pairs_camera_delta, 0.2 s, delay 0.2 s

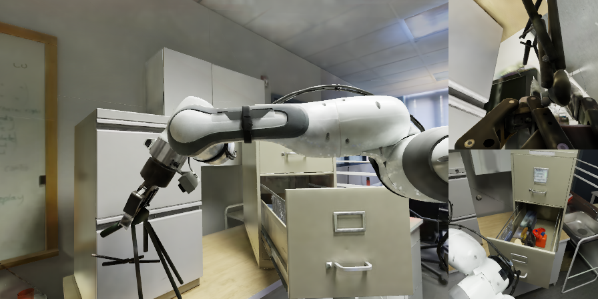R -236 175 539, -52 85 -2, 2 -1 -100, 30. Camera 531, -2 -100 3

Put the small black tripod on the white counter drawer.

position x=-44 y=+44 z=+5 rotation rx=-0.8 ry=-7.6 rz=-0.4 grip=-30
